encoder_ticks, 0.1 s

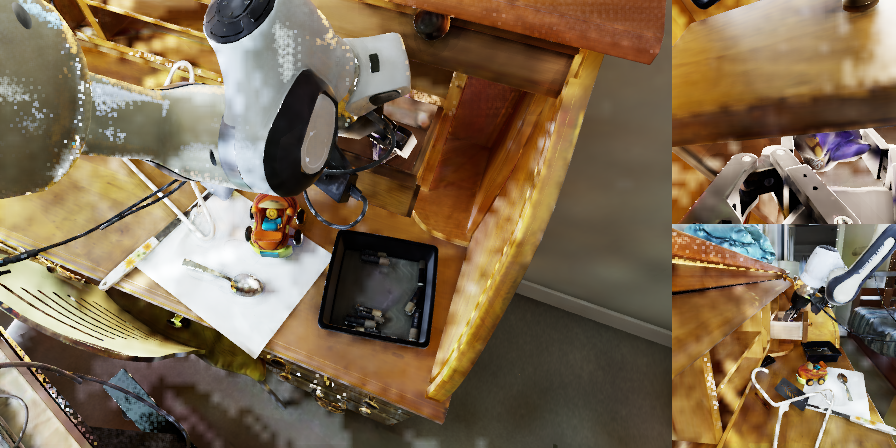R joints -23 27 11 -111 -37 169 23, 730 -124 191, 51 -15 -85, 6 99 -15, 48. Camera 373 -328 700, 35 30 -89, 64 -76 -1
1791,2361,2177,782,1625,3970,2304,48

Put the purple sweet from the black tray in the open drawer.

1801,2363,2167,781,1605,3991,2324,9
